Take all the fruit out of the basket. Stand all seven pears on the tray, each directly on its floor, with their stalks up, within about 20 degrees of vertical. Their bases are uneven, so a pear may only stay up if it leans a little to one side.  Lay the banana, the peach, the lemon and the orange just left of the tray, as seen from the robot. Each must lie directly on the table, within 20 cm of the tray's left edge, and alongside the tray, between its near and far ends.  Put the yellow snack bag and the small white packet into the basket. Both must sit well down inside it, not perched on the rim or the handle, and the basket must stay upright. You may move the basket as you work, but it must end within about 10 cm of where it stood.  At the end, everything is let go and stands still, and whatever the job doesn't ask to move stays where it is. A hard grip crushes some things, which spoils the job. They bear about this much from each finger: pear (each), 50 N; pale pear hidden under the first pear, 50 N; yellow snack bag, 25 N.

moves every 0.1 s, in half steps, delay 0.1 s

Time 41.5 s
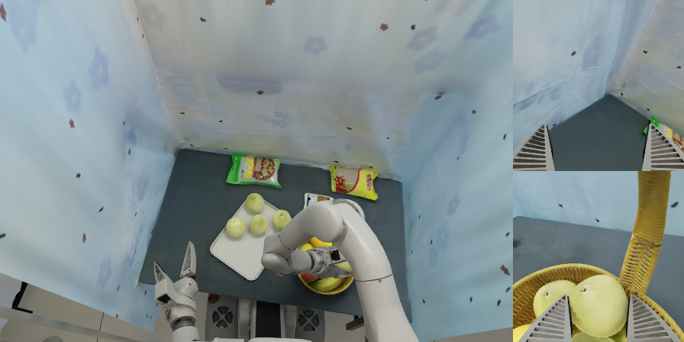C561 R588825335569571518517508402073e559698327 L438787334475537589586466538119e456730175

R500502498500502502493
R498502498500500500493
R494494494500500500493
R491488490
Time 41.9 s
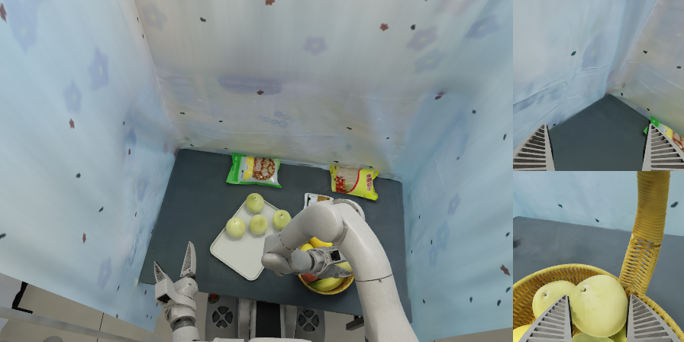C561 R588825334569571517517508402073e558697327 L438787334475537589586466538119e456730175

R481474489500498502490
R471462487
R453446490496488502490
R438436495494478504490
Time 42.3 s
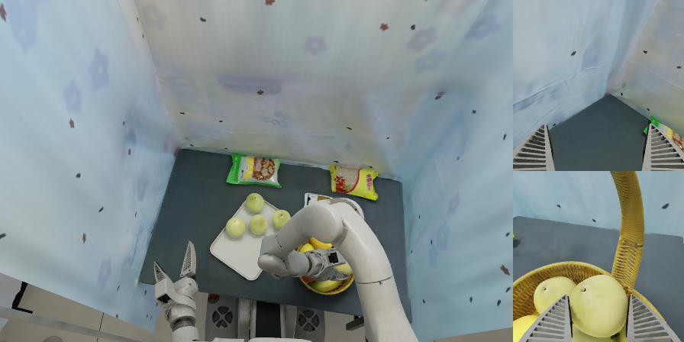C561 R583820331567572517518507402073e556693326 L438787334475537589586466538119e456730175

R418444510494468508490
R403458525495460510490
R395476525497460510490e471474485
R393488520499464510490e461476482
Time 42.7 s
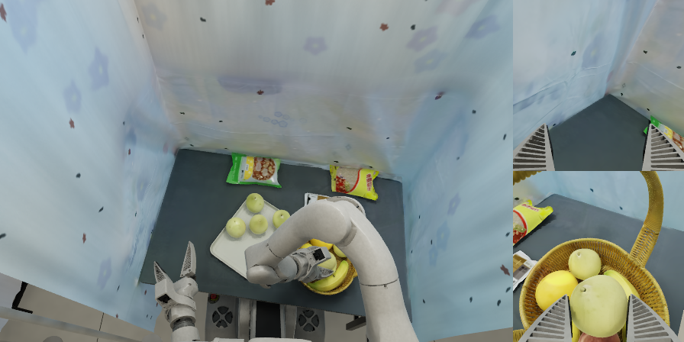C561 R563812333556578529540505409073e553687324 L438787334475537589586466538119e456730175

R383496522501464512490
R385502522501466512490
R389504518501468512490e465490484
R389506516501468512490e461476476
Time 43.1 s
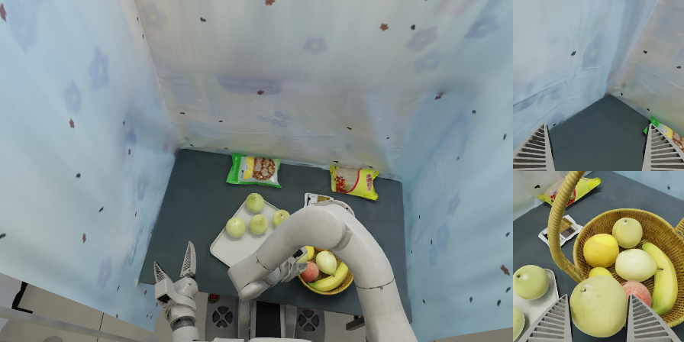C561 R539812338540582541561510421073e547685322 L438787334475537589586466538119e456730175

R381504520501466514490
R381506522499466514490
R383508520499468512490
R383508520499468512490
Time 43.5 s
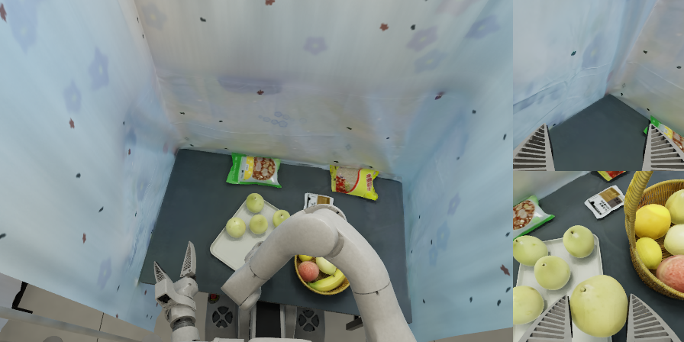C561 R515814342521585547576516437073e542682318 L438787334475537589586466538119e456730175

R381512522497468514490
R385516526497468514490
R399534523497472512490e505538516
R411552521497476510490e509566526
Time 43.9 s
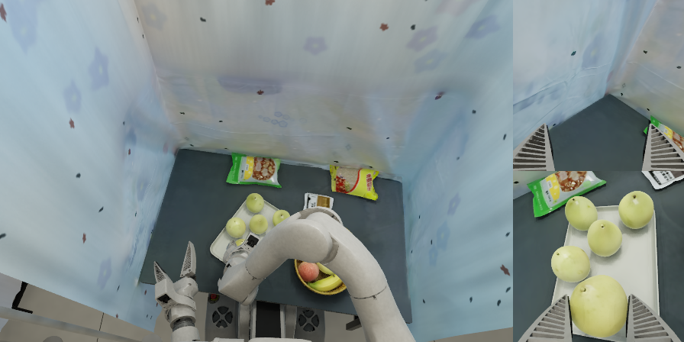C561 R490817347501587548587523457073e539682317 L438787334475537589586466538119e456730175

R450562505496488506490
R476558495496496504490
R490534497
R494510500e506522506
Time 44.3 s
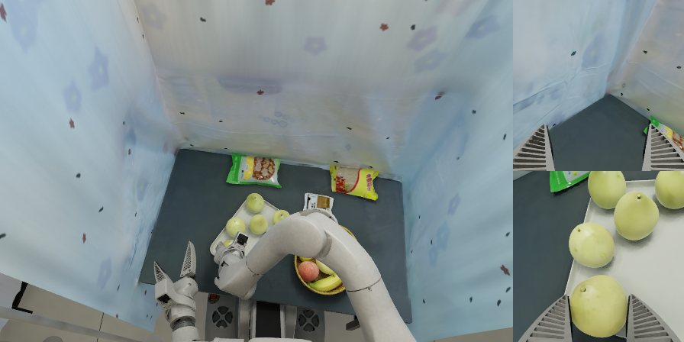C561 R481828348494588546589526463073e540693320 L438787334475537589586466538119e456730175

R494500502e504512504
hold
R496496502
R496494502
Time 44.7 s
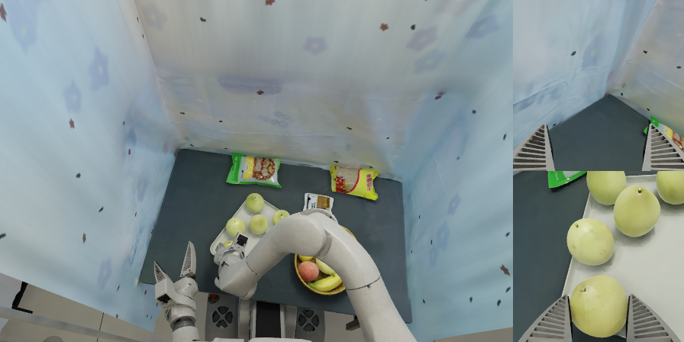C561 R481829348493589546589526463073e541695321 L438787334475537589586466538119e456730175

R498496502
hold
hold
hold
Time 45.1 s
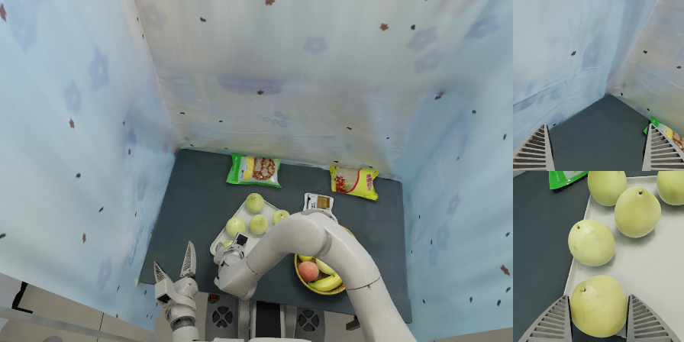C561 R481828349493588546589526463073e541696321 L438787334475537589586466538119e456730175

hold
R498508502502500498490
R496518504
R498522502502500496490
R504520502e510542507
R506518500
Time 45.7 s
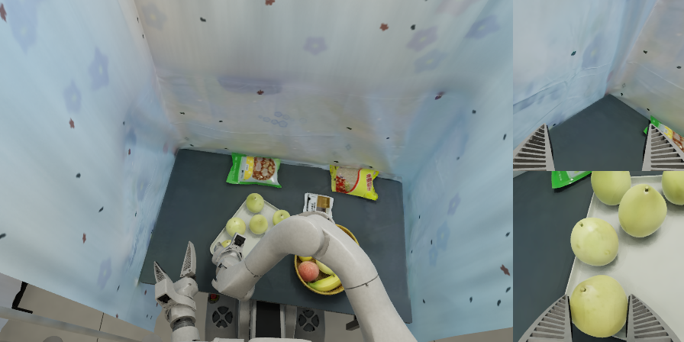C561 R479830349494588548590525465073e541700321 L438787334475537589586466538119e456730175

R508516498
R506508502500502500515
R504504504500500500515e508514504
R502502504500500500511e508510504
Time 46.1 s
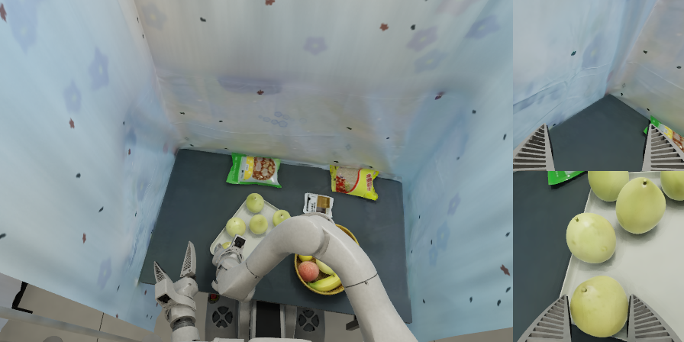C561 R480832349494588548590525464080e542704322 L438787334475537589586466538119e456730175

R506506498
R504504496
R504502498
R504502498
R504502498
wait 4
R499488484
R496474468498502498500
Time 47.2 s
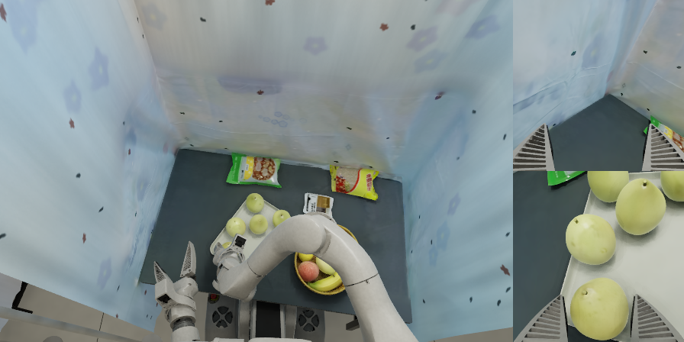C561 R480833349495588547590525464085e543704323 L438787334475537589586466538119e456730175

R509454472494508500500
R527442481490514501500e531470512
R559444527484526499500e567458523
R580452566480532499500
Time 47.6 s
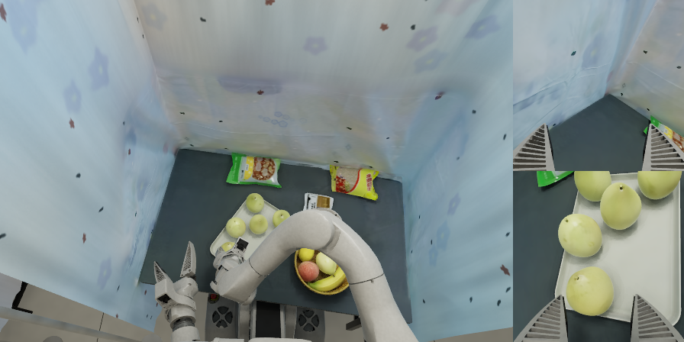C561 R485825343499591541587521455085e547700324 L438787334475537589586466538119e456730175

R585460586478534503500
R587468592480532503500
R597478587480532503500
R598480579480532505500
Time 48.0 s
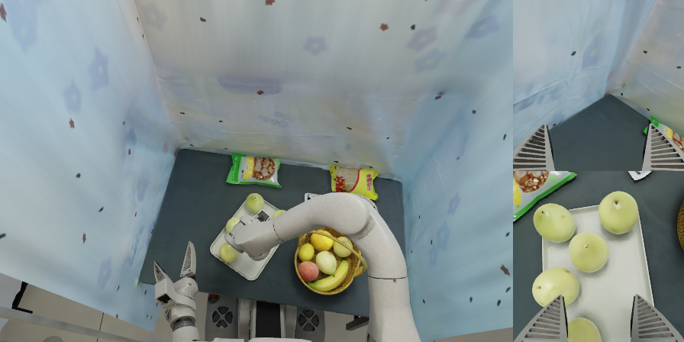C561 R503818357507596525574512434085e565692327 L438787334475537589586466538119e456730175

R606484569480530507500
R609488560482530509500
R615492550485530511500
R618494544485528511500
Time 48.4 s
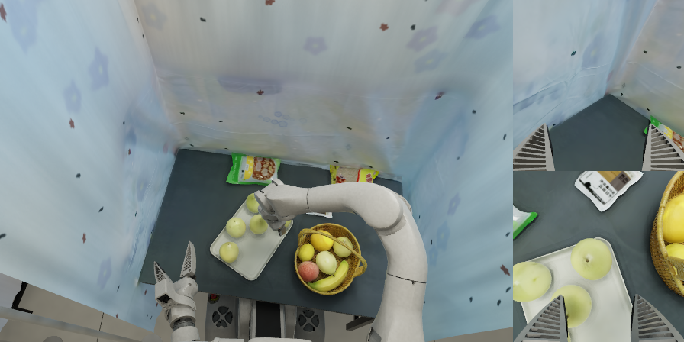C561 R525817369506599510557504418085e584691326 L438787334475537589586466538119e456730175

R620496530485526511500e581488474
R621498522487524511500e573486470
R614490506490520507500
R617488486492518502500
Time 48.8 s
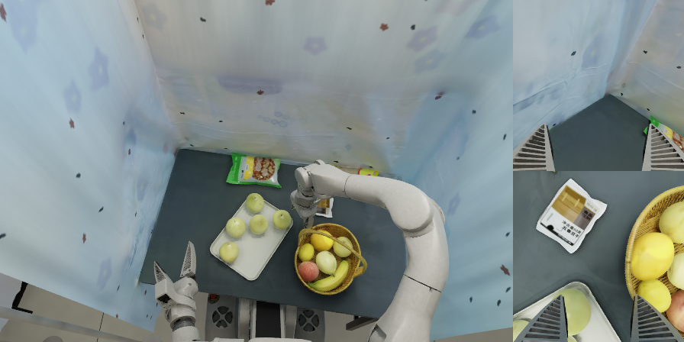C561 R550817373501600498541498409085e600690321 L438787334475537589586466538119e456730175

R608486454496508496500
R597484435497500490500
R584486428499496488500e532436456
R580492426503496486500e522436459
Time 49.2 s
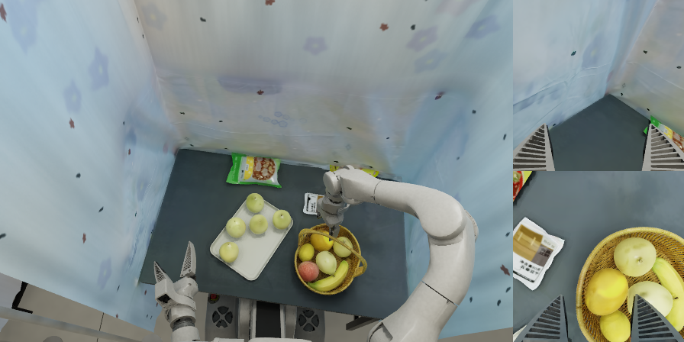C561 R572817361505600493536491407085e612685313 L438787334475537589586466538119e456730175

R553504449503494490500
R541520472502496494500
R523516489
R510506497
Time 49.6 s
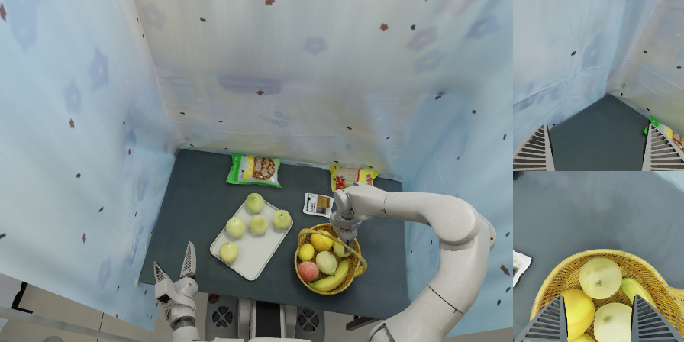C561 R582819351511599494538490408085e615678308 L438787334475537589586466538119e456730175

R504502504
R504502502
R504500502
R504500504
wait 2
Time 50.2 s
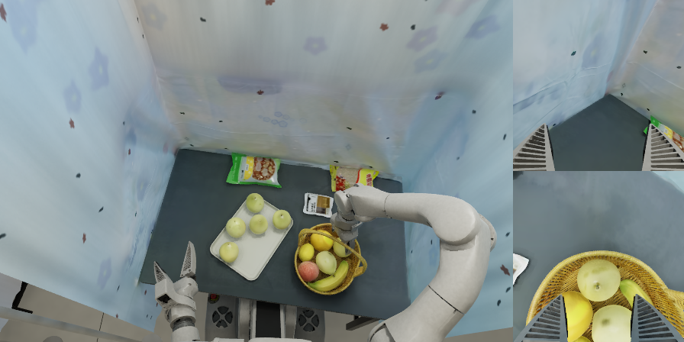C561 R583819351512599494538490408085e616679308 L438787334475537589586466538119e456730175

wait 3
R508520502500498498500
R518542503498496498500
R518548497496496498500
R510546495
R508542496
